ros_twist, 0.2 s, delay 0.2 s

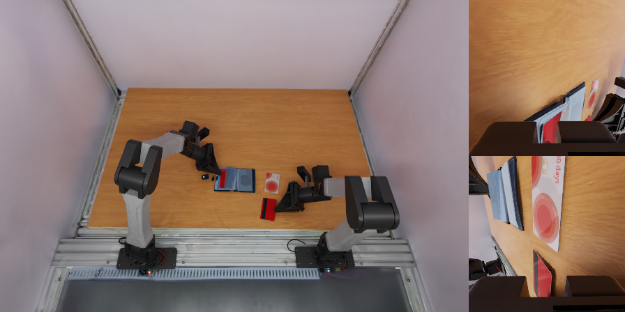R 166 -159 14, 7 85 -53, -6 -52 -85, 8. L 315 66 25, -6 -74 -66, -2 -67 75, 0. Camera -141 14 947, 50 -1 -86, -1 -100 1

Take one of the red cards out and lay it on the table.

right_twist: {linear: {x: -0.001, y: 0.008, z: 0.125}, angular: {x: -0.02, y: 0.02, z: 0.01}}
right_gripper: {position: 0.009}
left_twist: {linear: {x: 0.001, y: 0.002, z: 0.039}, angular: {x: 0.01, y: 0.01, z: 0.00}}
left_gripper: {position: 0.000}
